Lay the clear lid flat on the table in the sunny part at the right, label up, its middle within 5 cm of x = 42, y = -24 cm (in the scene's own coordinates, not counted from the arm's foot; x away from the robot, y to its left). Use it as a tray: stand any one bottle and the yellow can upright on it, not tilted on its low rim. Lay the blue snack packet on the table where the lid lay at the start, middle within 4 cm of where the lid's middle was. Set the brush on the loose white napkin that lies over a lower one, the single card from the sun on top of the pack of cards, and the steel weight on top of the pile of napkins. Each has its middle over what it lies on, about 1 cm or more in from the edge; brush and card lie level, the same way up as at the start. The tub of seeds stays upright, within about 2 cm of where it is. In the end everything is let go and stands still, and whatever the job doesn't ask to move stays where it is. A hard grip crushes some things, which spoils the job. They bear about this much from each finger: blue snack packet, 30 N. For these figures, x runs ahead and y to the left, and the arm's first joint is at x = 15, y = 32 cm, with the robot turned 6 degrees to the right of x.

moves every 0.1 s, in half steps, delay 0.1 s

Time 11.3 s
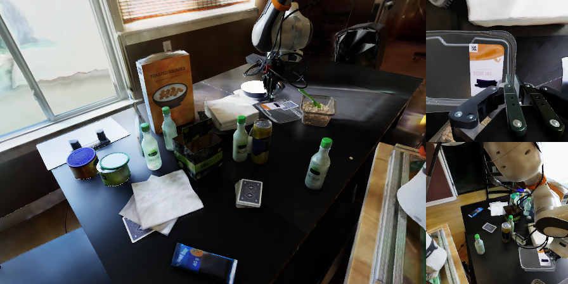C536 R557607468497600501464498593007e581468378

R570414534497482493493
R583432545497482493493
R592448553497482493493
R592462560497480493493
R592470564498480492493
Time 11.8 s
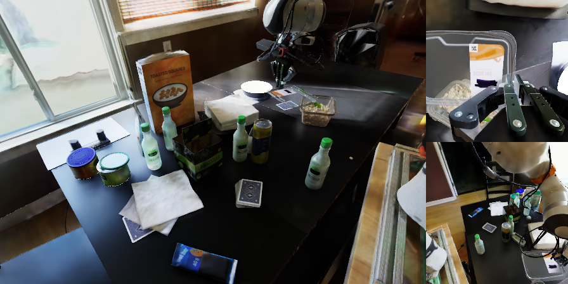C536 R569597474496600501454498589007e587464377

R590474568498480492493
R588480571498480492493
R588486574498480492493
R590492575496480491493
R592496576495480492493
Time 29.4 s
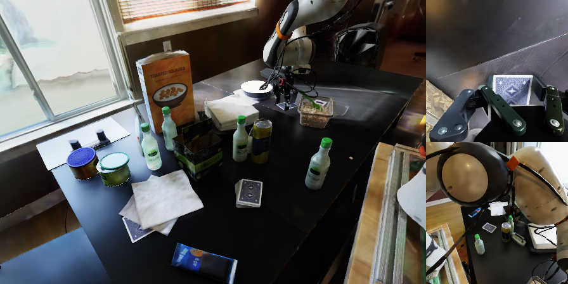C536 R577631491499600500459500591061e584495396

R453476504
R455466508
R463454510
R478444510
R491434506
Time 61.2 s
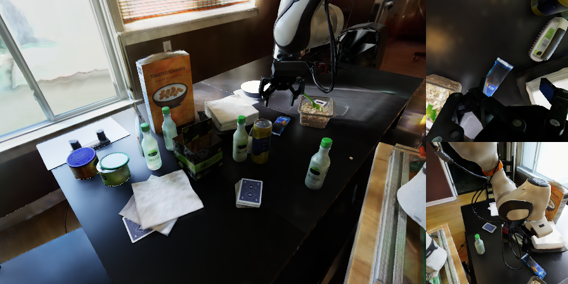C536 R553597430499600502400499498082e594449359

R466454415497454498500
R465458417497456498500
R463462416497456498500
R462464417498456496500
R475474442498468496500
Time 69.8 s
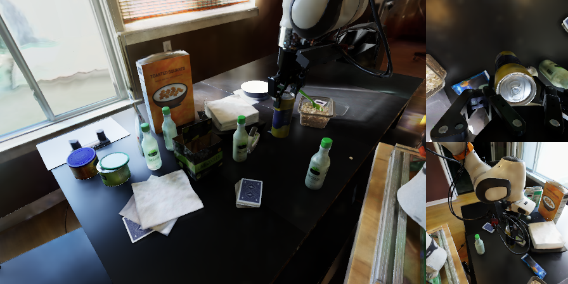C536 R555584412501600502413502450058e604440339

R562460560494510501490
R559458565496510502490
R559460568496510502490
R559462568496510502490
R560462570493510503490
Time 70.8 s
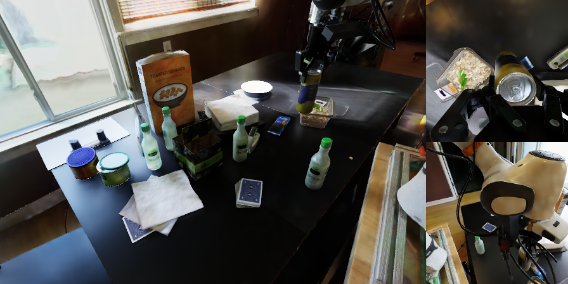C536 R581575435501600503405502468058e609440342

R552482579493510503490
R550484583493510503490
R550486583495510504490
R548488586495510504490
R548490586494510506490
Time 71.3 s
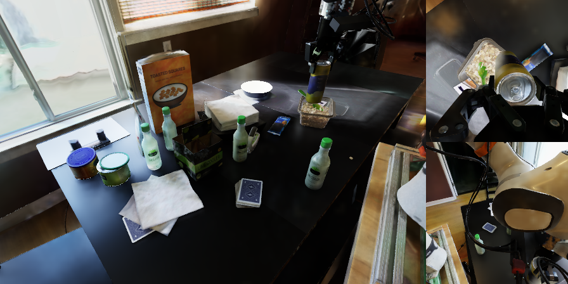C536 R593572448502600503403503477058e609442349

R548494589492510505490
R547496591492510505490
R546498592494510506490
R545500594494510506490
R543500593494510506490
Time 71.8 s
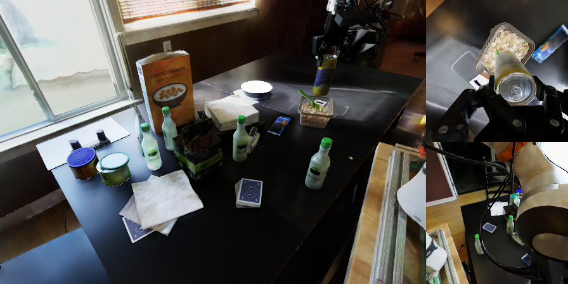C536 R604572462502600502401502487058e608446358

R542502595495510504490
R542502595494510506490
R541504596496510507490
R541510596496510507490
R541516596496510507490
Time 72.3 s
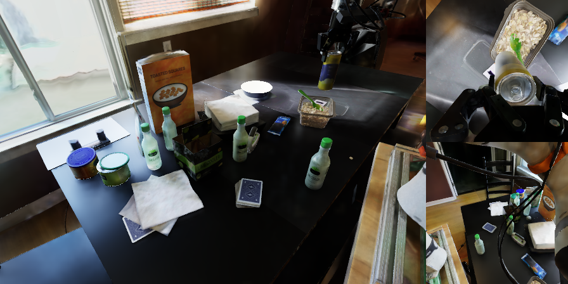C536 R615573477503600502400503497058e607452369

R540530591496510507490
R535542588496510507490
R524562571496510507490
R513576558496510507490
R501582540496510507490
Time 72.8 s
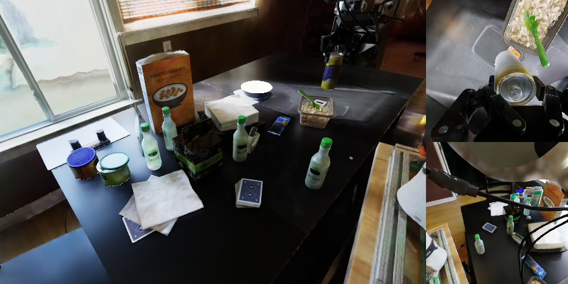C536 R624581488503600501400503506058e608461381

R492576532497508508490
R488564528500508507490
R487540525503508507490
R487530525503506507490
R486522522503506507490
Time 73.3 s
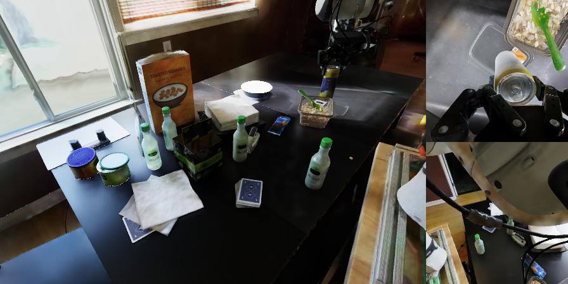C536 R625594490503600499400503509058e607469387

R485522521502506508490
R485522521502504508490
R485522521502504508490
R485522521503504507490
R486522519503504507490
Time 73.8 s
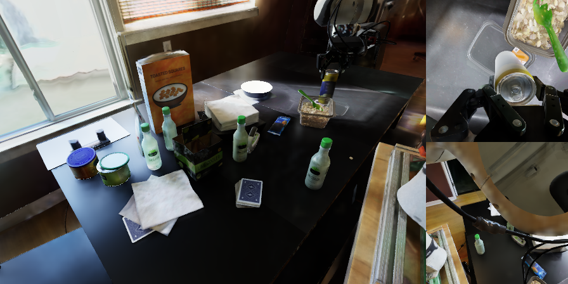C536 R625598490503600499401504511058e606471389

R486520519502504508490
R484514518502504508490
R484508518502504508490
R486504519502502508490
R486502519502502508490
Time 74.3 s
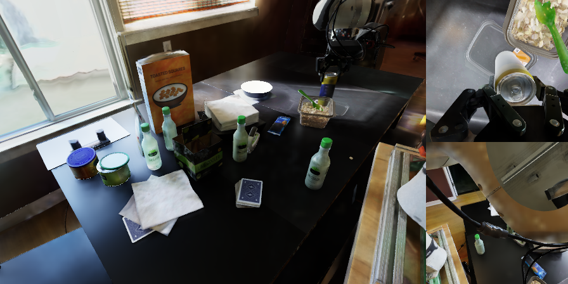C536 R625600490504600498401504511058e606472390

R486500519502502508490
R484500518502502508490
R489502514503502507490
R492502509
R496502502
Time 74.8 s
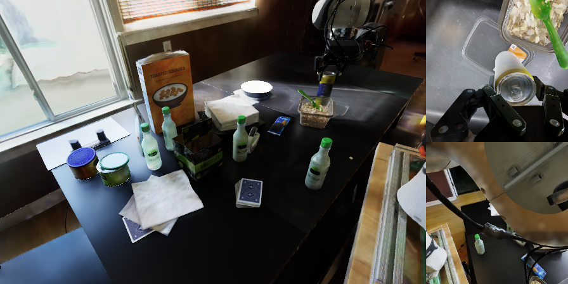C536 R623600492501600500401501514058e607473391

hold
hold
hold
hold
R501498498500498500515
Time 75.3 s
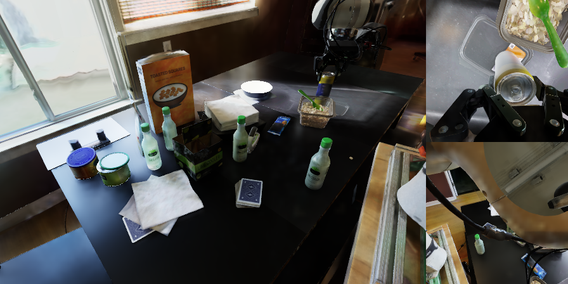C536 R623600492500600500401500513058e607474391

R501498498500498500515
R501498498500500500515
R501498498500500500509
R501502494
R501502491
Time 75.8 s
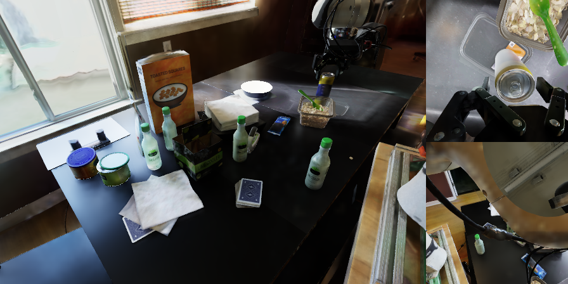C536 R623600493500600501401500513073e607474391

R501504491
R500504493
R500502493
R500502493
R499500494
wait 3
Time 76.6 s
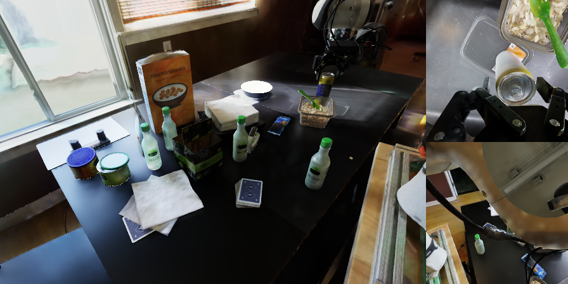C536 R623600492500600500401500513073e607473391

hold
R498468499
R498440499
R492416490
R485406479497502498500
R468418461497504498500
R452436444495506497500
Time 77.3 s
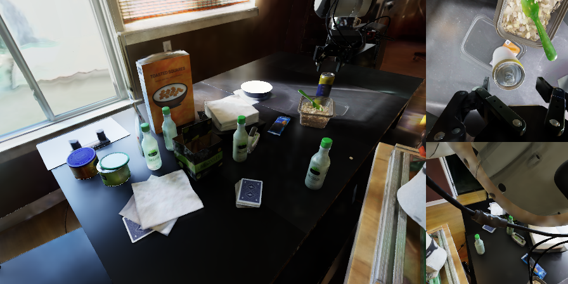C536 R620588493498600502401498512073e606467386

R440464430496510495500
R434484424494510494500
R435498422495510492500
R439504427498510492500
R443508432501510491500
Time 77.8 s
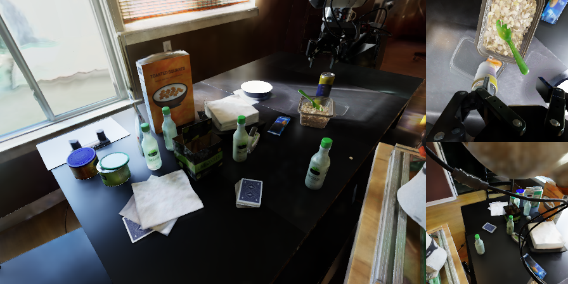C536 R607584482496600499401496515073e603460378

R444510435501512491500
R443510436503512492500
R444510439503510492500
R443510441503510492500
R442510442503510492500
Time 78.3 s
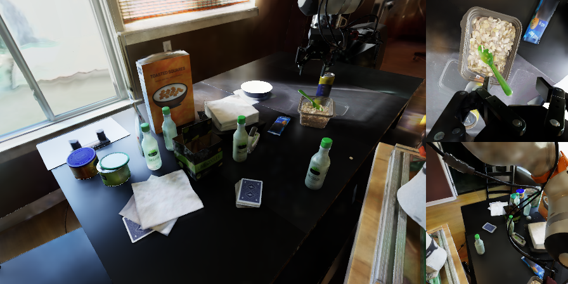C536 R592587468497600498402497519073e599455371

R439512443504510493500
R439512443504510493500
R438512445504510493500
R436512444504510493500
R435512445504510493500
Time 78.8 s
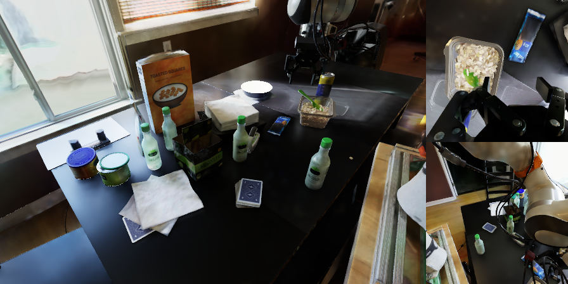C536 R579591456497600498403498523073e595452366

R434514447504510493500
R433514449506510494500
R433514449505510496500
R433516449505510496500
R433516449505510496500
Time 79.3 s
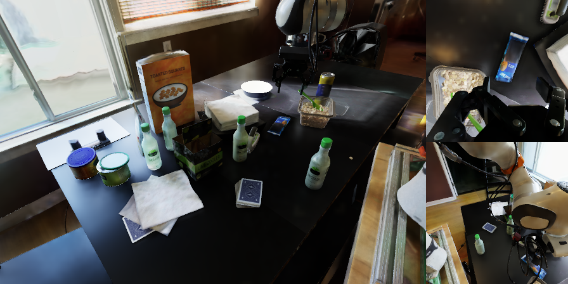C536 R565594444498600498404499527073e592451362

R432516451505510496500
R431516452505510496500
R431516452505510496500
R430516454505510496500
R428518453505510496500
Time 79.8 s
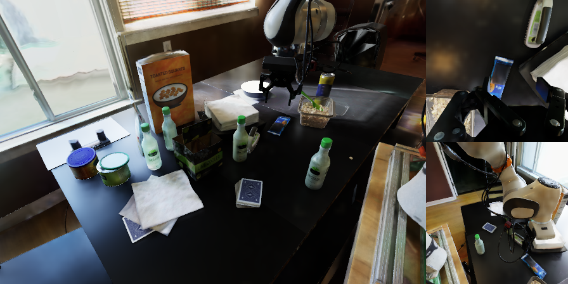C536 R552598432498600498405499531073e587451358

R428518453505510496500
R432520458505510496500
R438520466505508496500
R449520476505508496500
R466516491505506496500
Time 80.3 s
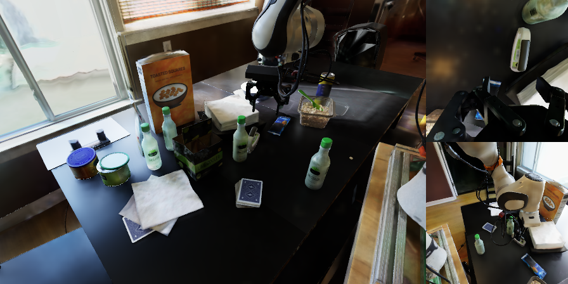C536 R539600421498600498406499534073e584451355

R472516496505506496500
R474516500505506496500
R474516500505506496500
R474516500505506496500
R476516501505504496500
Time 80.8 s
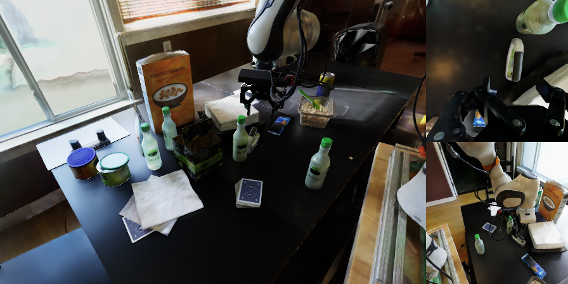C536 R536601418499600498406500535073e582451354

R475516503505504496500
R476516504504504498500
R476516504504504498500
R479514508504504498500
R482512510507504497500
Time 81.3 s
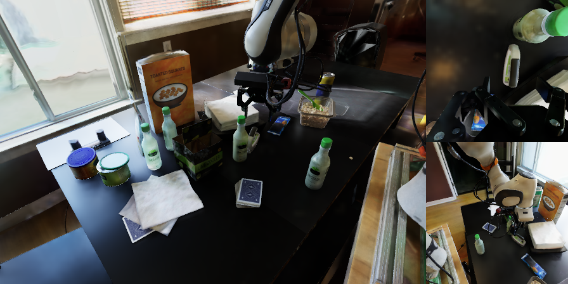C536 R533602416499600497406500535073e581451354

R484512514507504497500
R487512513505504496500
R490512515505504496500
R492510516504504498500
R492510516
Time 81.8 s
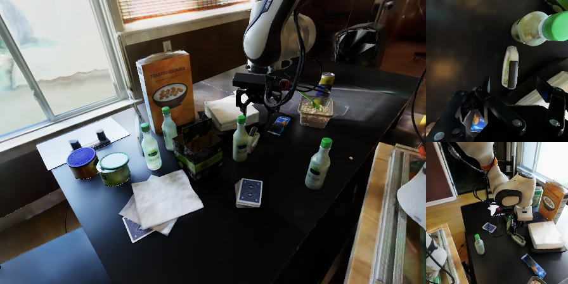C536 R532603416499600499407500536073e580452354

R492508514
R494504510
R496502507
hold
hold
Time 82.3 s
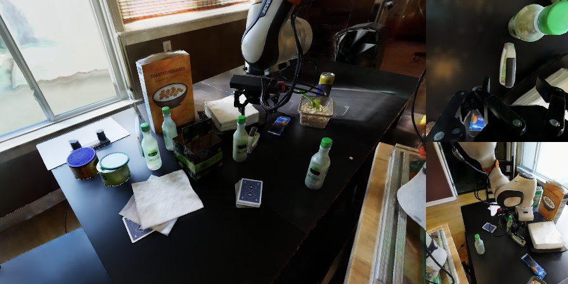C536 R531604418500600500407500537073e578453355

R501498498
R502498497
R502498497
R502498497
R502498497
R502498497
R502498497
R502498497
R502520497500502500464
R499536497500504500464
R499550497500504500467
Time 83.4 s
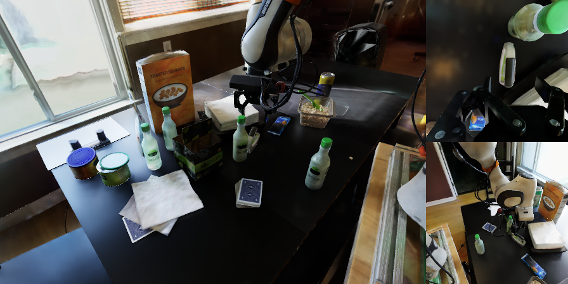C536 R531605418500600500407500537060e577454356

R497546501500504500477
R496544502500504500487
R492538505
R489534507
R489532507
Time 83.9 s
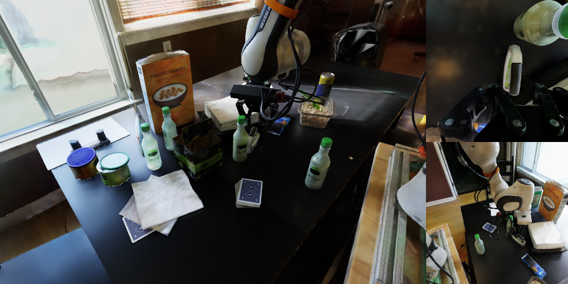C536 R533611416502600500407502537037e574457358

R489530507
R490530508
R490530508
R490528508
R490522508
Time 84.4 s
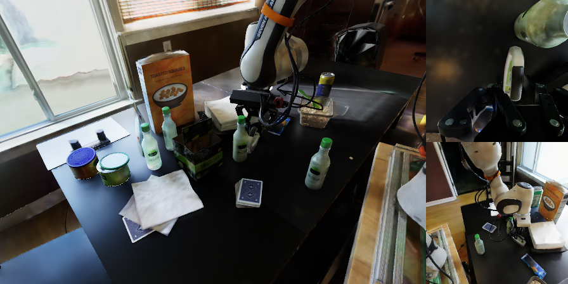C536 R532615416502600500408502538037e572459360

R490516508
R489510507
R489508507
R491506506
R497506505
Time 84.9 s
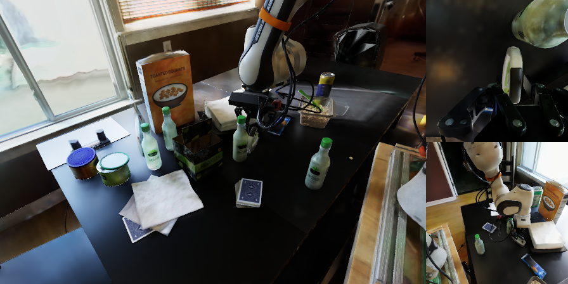C536 R531617417501600500408501540037e571460361

R501504503
hold
hold
hold
hold
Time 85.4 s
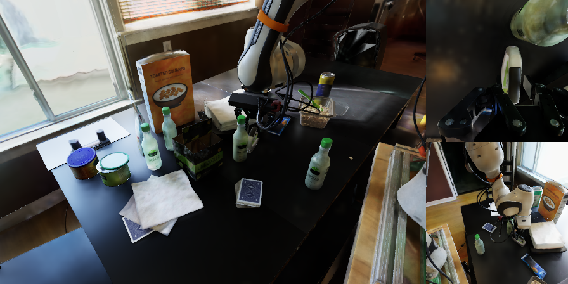C536 R531618418501600500408501539037e571461361

hold
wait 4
R500496500500500500463
R500496500500500500463
R500496500500500500466
R500496500500500500476
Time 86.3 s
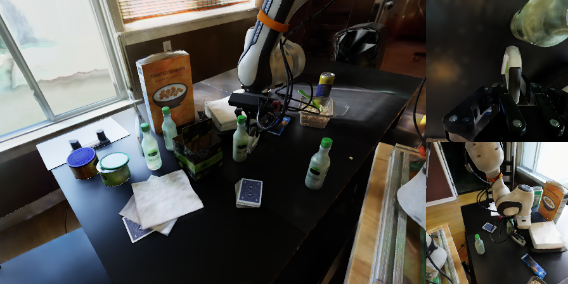C536 R531618418501600500408501539020e571461361

R500496500500500500480
R500496500500500500480
R500496500500500500480
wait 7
R502486497
R502472497
R520450491
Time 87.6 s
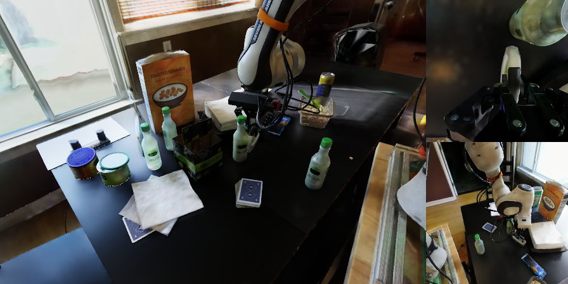C536 R530616418500600500408500539020e572459360

R540432485
R552422466
R552418450
R541420431
R529424419
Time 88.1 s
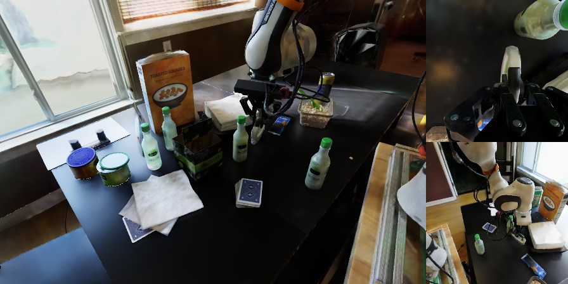C536 R536605415499600500408499539020e580452354

R517428412499494497490
R512432409499490497490
R509434409501480498490
R507436413501472498490
R505436413501468498490
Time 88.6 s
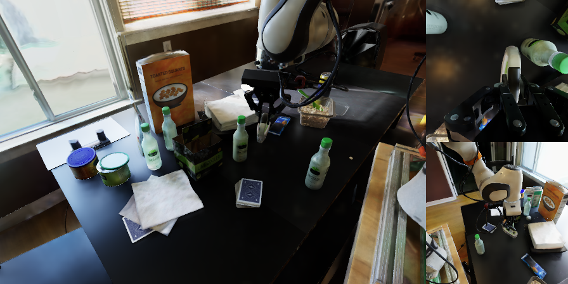C536 R536593400499600499404499528020e592444343

R502438414501466498490
R497440414501464498490
R495442414501460498490
R488444417501458498490
R482448418501458498490
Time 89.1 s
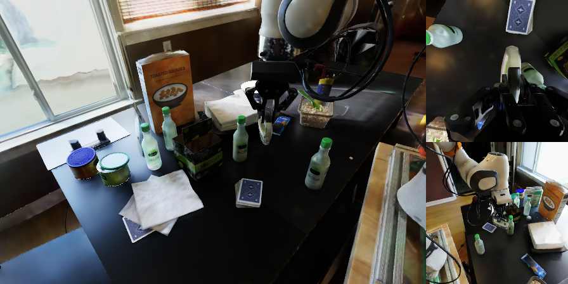C536 R534583384499600499400499506020e604440334

R472452424504458498490
R463458427504458498490
R451468434504458498490
R442476442504458498490
R431484452502458497490
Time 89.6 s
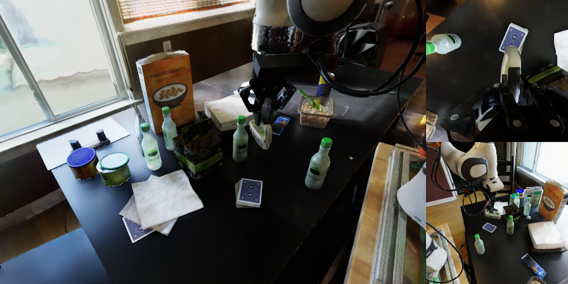C536 R526576370498600499402498480020e610439329

R421490460502458497490
R410500470500460496490
R403510475500460496490
R397520480500460493490
R395528484500460493490
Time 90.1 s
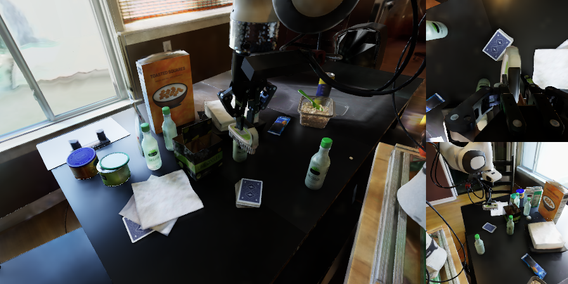C536 R512573362497600501411498455020e604439329

R392534487500460493490
R390538491499460494490
R391540493499460494490
R390542495499460494490
R390544495499460494490
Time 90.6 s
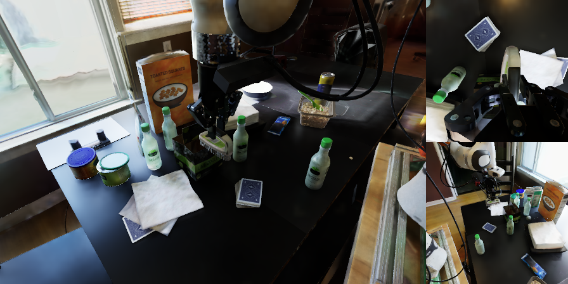C536 R495577360498600501425499433020e589443332

R390546495499462494490
R391548493499462494490
R391552493499460494490
R395556494499460494490
R397562495499460494490
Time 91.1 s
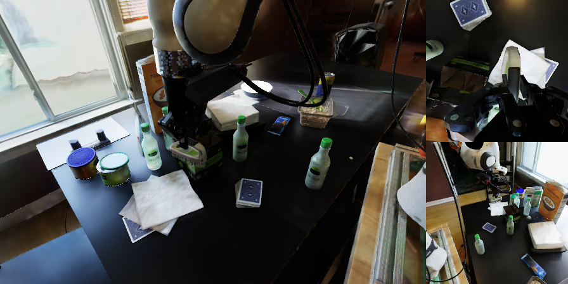C536 R479582358498600501442500418020e575449334

R403570496499460494490
R407578498499460494490
R425590503500460496490
R440600505500460496490
R461602509502462497490
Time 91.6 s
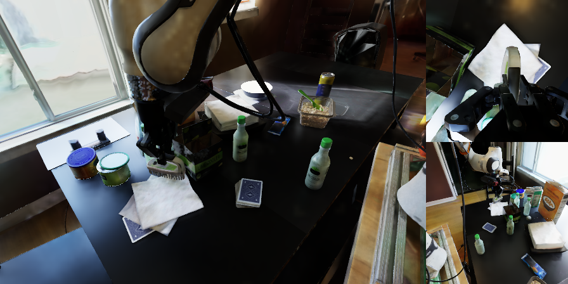C536 R465594356500600499467499406020e561459337

R471596513503464499490
R475584513503470502490
R478560512503480502490
R479550511503486502490
R480542509502492504490
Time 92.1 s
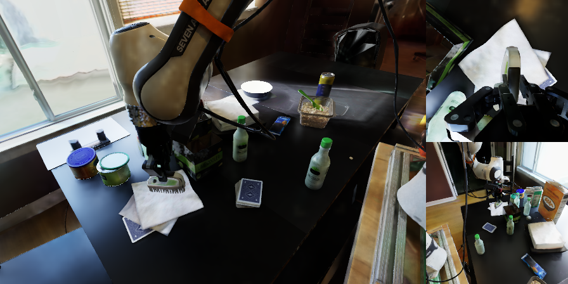C536 R464606356501600499482499402020e554467340

R481540507502494504490
R483540508
R483540508
R483538508
R483538508
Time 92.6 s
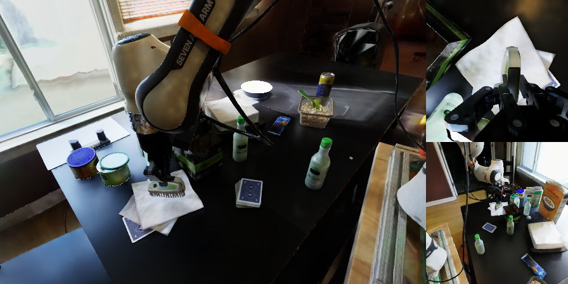C536 R463611356501600499484499401020e551470341

R485538509
R485532509
R486526508
R486520508
R486518508
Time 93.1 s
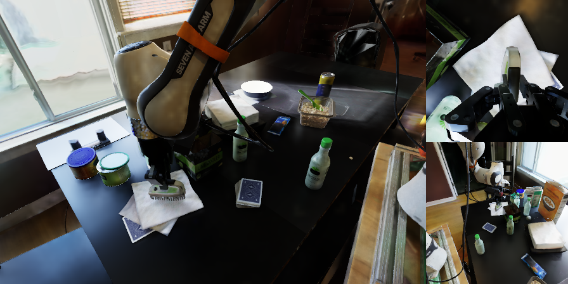C536 R463613356501600499484499401020e550471341

R486518508
R486518508
R489516507
R492512505
R494508501
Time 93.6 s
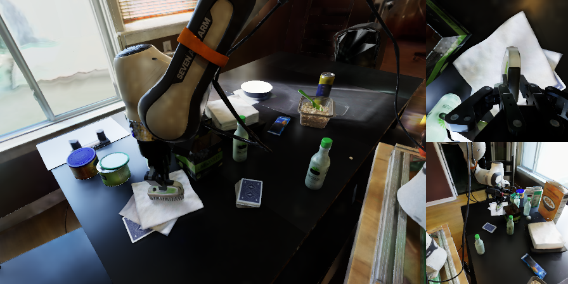C536 R462615357500600500486500401020e549473342

hold
hold
R501496498
R503496499
R503496499
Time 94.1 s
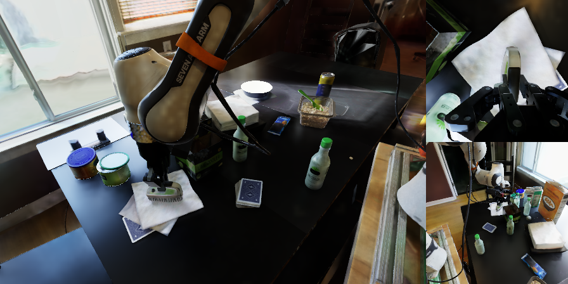C536 R461616357500600500486500401020e549474342

R504496500
R504496500
R504496500
R504496500
R504496500
R504496500501498498515
R504496500501498498515
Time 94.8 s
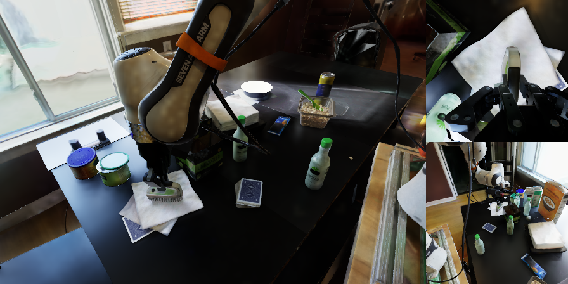C536 R461616357500600500485500401020e549474342

R503496499501498498515
R503496499500500500508
R506498499
R506500499
R506500499
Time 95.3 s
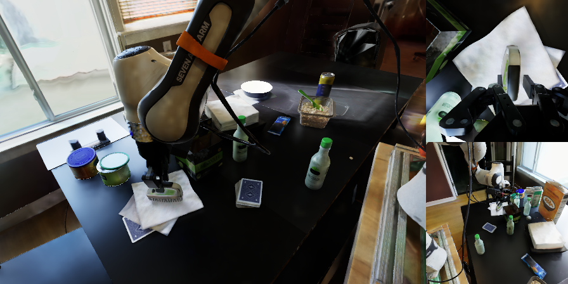C536 R460615357499600500486500401035e549473342

R506500499
R503500499
R503500499
hold
hold
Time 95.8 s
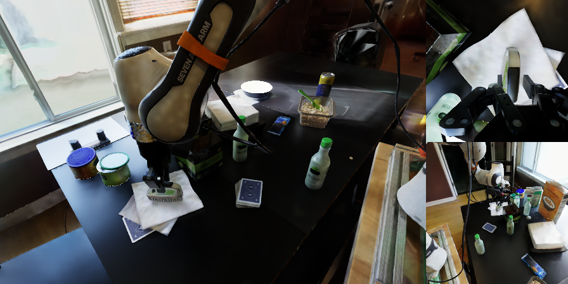C536 R461615357500600500486500401035e549473342

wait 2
R500472500500498500520
R500444500500498500520
R501420506500490500518
R506406509498482499508
R512408522498474499500
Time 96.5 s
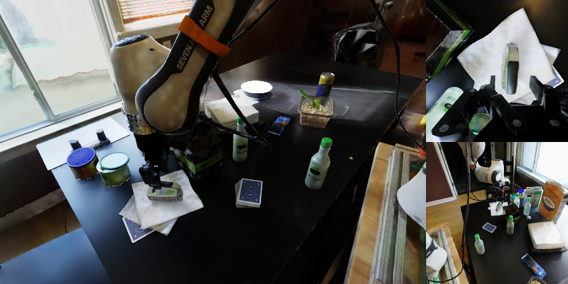C536 R460607358499600501488501401055e553469342

R518414535497470501500
R523426550497468501500
R525434558497468501500
R525440562497468501500
R523442561496468502500
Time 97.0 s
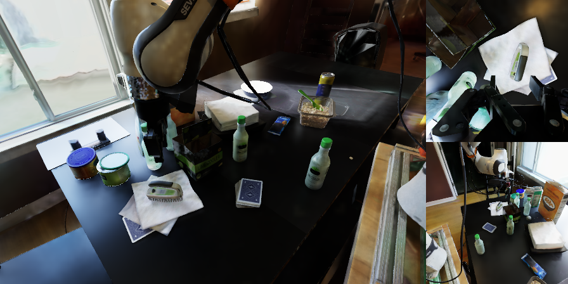C536 R463592368497600502504502400055e560461344

R520446562496466502500
R519448564494466501500
R520456567494466501500
R516462569493468503500
R514472572493468503500
